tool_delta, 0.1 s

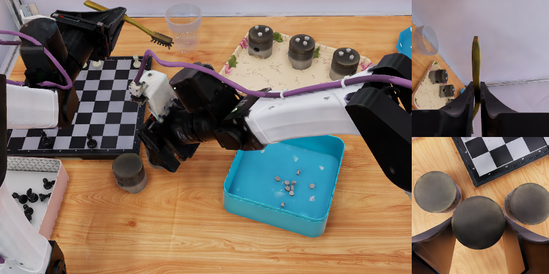R -117 699 540, -73 58 37, 44 -2 90, 56. L -188 534 717, 26 -2 97, 14 -99 -6, 7. Camera 765, -4 78 62, 100 5 0

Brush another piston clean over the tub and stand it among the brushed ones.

R466493508504491500484 L500496501501500500493
